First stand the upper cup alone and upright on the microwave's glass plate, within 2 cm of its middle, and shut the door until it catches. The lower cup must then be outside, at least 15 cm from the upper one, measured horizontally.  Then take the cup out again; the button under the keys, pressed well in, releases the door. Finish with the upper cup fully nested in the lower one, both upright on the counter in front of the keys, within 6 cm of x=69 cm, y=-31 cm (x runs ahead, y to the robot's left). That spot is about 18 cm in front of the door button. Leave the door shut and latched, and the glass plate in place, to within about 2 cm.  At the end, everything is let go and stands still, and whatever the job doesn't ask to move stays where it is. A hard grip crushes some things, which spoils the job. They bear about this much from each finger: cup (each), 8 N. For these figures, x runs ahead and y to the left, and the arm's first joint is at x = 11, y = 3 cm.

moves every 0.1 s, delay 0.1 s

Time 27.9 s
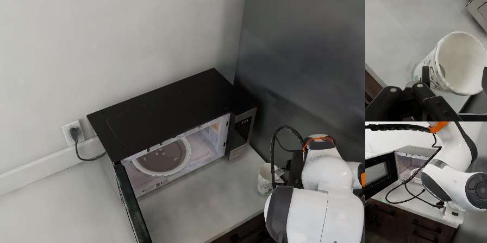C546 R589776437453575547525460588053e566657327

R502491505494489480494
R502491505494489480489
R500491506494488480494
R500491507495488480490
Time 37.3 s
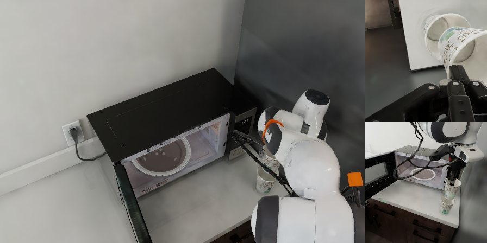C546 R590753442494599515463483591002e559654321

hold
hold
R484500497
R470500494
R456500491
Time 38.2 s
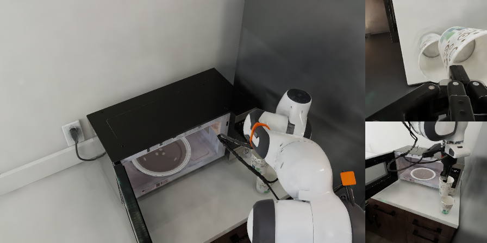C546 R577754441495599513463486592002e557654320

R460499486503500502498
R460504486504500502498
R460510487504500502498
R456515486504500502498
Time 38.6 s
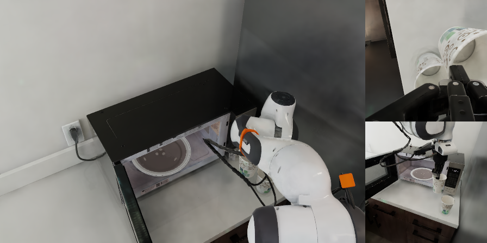C546 R565755439495599513463486592002e557652317

R463513488503499501498
R464516488503499501498
R465519489503500501498
R463524489504500501498
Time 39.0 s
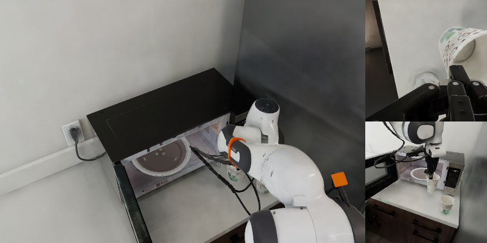C546 R554760436495599513463486592002e555652316

R469521490503500501498
R472527492503500501498
R474532494503500501498
R474537495503500501498
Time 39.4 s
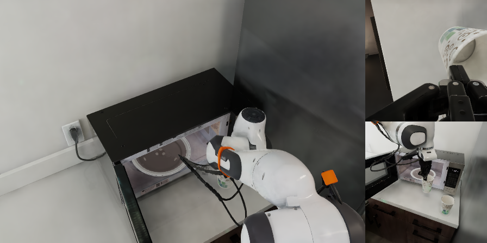C546 R545766434495599513463486592002e553653317

R479540496503501501498
R485538498503501502498
R491534500503501502498
R495527501503500502498
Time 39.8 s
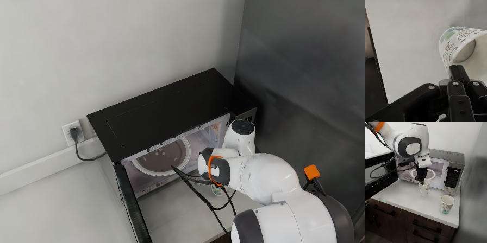C546 R540777432496599513463486592002e549655320

R496522501503500502498
R497514500503499502498
R497512500503499503498
R497510500503499503498
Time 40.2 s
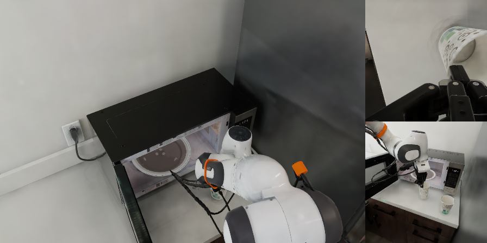C546 R539784433496599513464486592002e546657324

R498511500503499503498
R498511500503499502498
R498512499503499502498
R498511499503499502498
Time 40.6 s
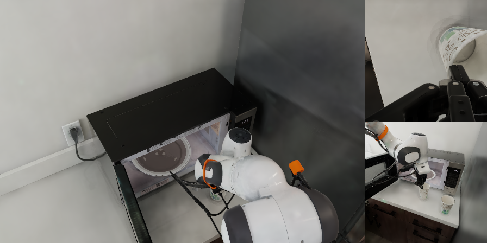C546 R539786433496599513464486592002e545658325

R498509499503499502498
R499506499503499502498
R499503499503499502498
R499502499503499503498
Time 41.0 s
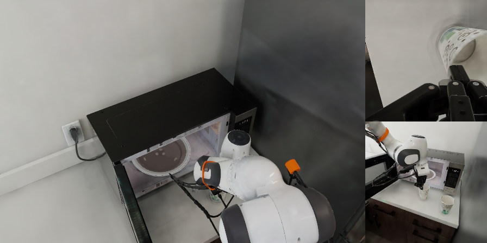C546 R539788433496599513464486592003e544658326

R499501499503499503498
R499501498502499502498
R499500498
R499500497
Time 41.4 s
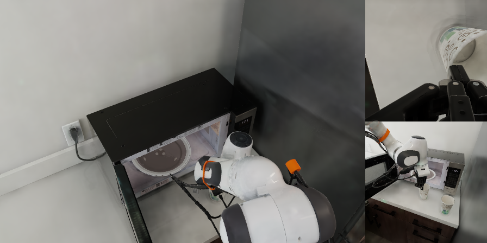C546 R539788433494599515463484592003e545658326

R499500496
R499500496
R499500497
R499500497
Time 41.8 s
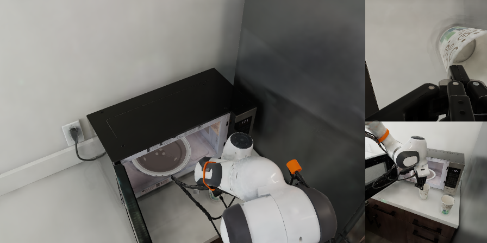C546 R539789433494599516463483591002e545658326

R499500498
hold
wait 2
R500500499500500500526
R500500499500500500526
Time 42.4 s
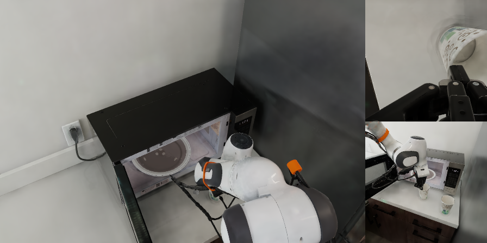C546 R539789433494599516463483591003e545658326

R500500499500500500524
R500498502500500500514
R500496503501500500505
R499496503
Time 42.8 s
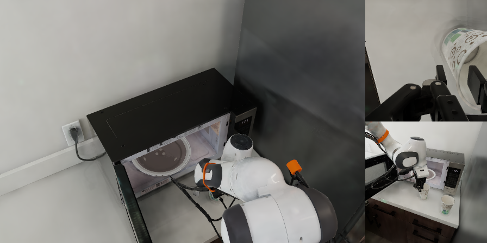C546 R539789432494599515463484591029e545658326

R500496503
R500497503
R500499502
R501500502
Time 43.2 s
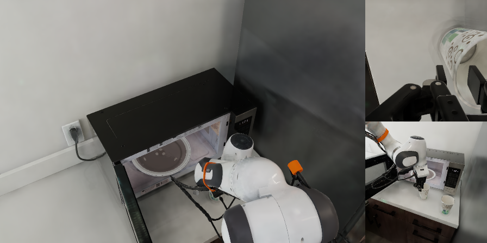C546 R539788432493599516463483591028e546658325

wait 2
R501484501500501502500
R502468500500502503500
R504468494501506511510
R506474487502510517510
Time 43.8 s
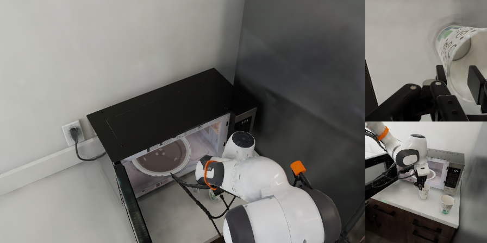C546 R539785433492598517465481592029e547657324

R508486481502512522516
R511496477502512523508
R510500476502512524515
R508501477503512524508
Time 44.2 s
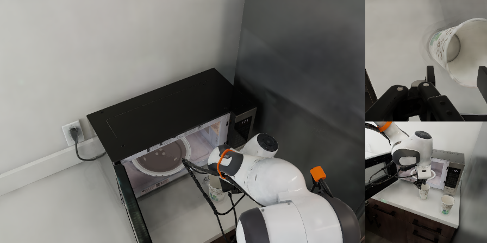C546 R542780431473594522482472594048e552654319

R506500478503512524514
R505499480503512524507
R505498481503512524515
R506498482503513525510
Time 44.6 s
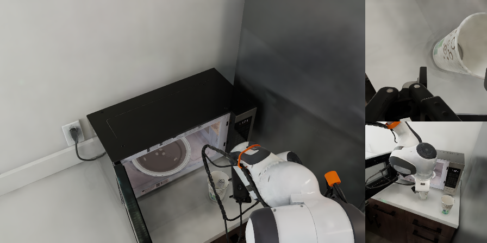C546 R545781426455584530502467594061e556653318

R506499483504513525514
R507500484504513525507
R508501486504513524511
R508503488503513524505
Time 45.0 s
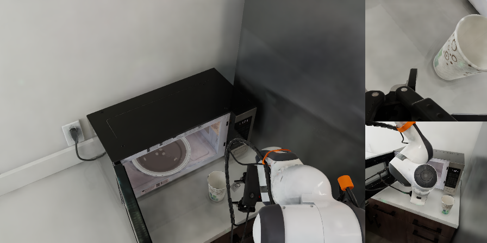C546 R546781422440569541524467591077e560653317

R508507490503513524509
R509511492503513524500
R509517495502513524506
R509520496502513524500
